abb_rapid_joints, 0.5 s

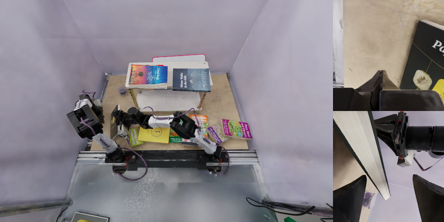R joints 68 139 103 19 -19 -98, 241 339 133, 4 96 -29, 0 29 96, 71. L joints 34 101 65 -46 6 18, 253 471 43, 16 -1 -99, 26 -96 5, 0. Camera -176 -3 952, 49 1 -87, 0 -100 -1
T_ROB_R: MoveAbsJ [68.2,138.9,102.6,19.0,-18.7,-97.7], vmax, fine, tool0;
T_ROB_R: g_MoveTo 70.7;
T_ROB_L: MoveAbsJ [34.1,100.6,64.7,-45.7,5.7,18.4], vmax, fine, tool0;
T_ROB_L: g_MoveTo 0.0;

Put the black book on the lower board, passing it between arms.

T_ROB_R: MoveAbsJ [69.0,142.1,121.5,-18.7,-14.0,-103.1], vmax, fine, tool0;
T_ROB_R: g_MoveTo 52.3;
T_ROB_L: MoveAbsJ [36.2,101.5,67.7,-47.3,3.2,20.9], vmax, fine, tool0;
